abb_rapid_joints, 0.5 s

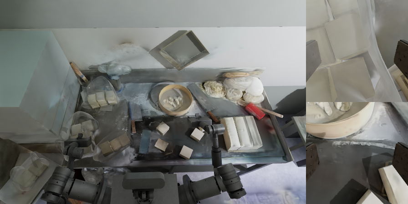R joints 104 -95 -71 -116 19 87 3, 513 -372 164, 66 7 -75, 8 -100 -2, 78. L joints 94 111 -87 -136 6 95 -13, 365 454 148, 54 2 -84, 2 -100 -1, 78. Camera -99 -24 1400, 52 -2 -85, -2 -100 1
T_ROB_R: MoveAbsJ [104.4,-94.9,-70.7,-116.1,18.6,87.5,2.5], vmax, fine, tool0;
T_ROB_R: g_MoveTo 77.7;
T_ROB_L: MoveAbsJ [93.9,111.2,-87.0,-135.6,6.3,94.8,-12.6], vmax, fine, tool0;
T_ROB_L: g_MoveTo 77.9;

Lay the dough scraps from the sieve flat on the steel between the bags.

T_ROB_R: MoveAbsJ [106.4,-94.5,-71.0,-115.0,17.7,88.1,3.0], vmax, fine, tool0;
